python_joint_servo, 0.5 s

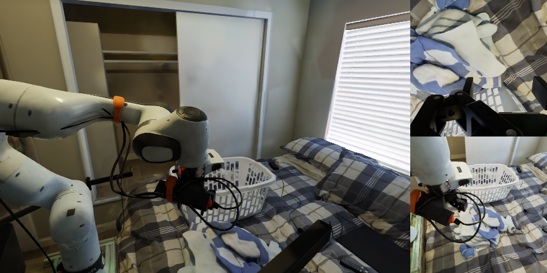R joints 6 -38 -33 -141 -3 107 -68, 340 -143 493, 8 28 -96, -76 64 12, 70. Camera 153 -677 920, 38 87 -31, 92 -40 0
arm.servo_j([0.107, -0.668, -0.583, -2.467, -0.047, 1.866, -1.192])
arm.gripper.move(0.070)

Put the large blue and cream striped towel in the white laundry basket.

arm.servo_j([0.342, -0.611, -0.939, -2.504, -0.014, 2.084, -1.721])
